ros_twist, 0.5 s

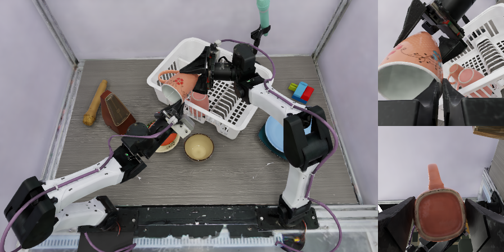R 378 30 299, 13 99 -3, -5 -2 -100, 67. L 295 43 280, 75 -65 12, -44 -63 -64, 5. Camera -166 8 944, 50 2 -87, -1 -100 -2

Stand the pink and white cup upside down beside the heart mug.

right_twist: {linear: {x: 0.003, y: 0.002, z: -0.003}, angular: {x: 0.00, y: 0.00, z: -0.01}}
right_gripper: {position: 0.026}
left_twist: {linear: {x: -0.001, y: -0.003, z: -0.002}, angular: {x: 0.01, y: 0.00, z: -0.02}}
left_gripper: {position: 0.028}
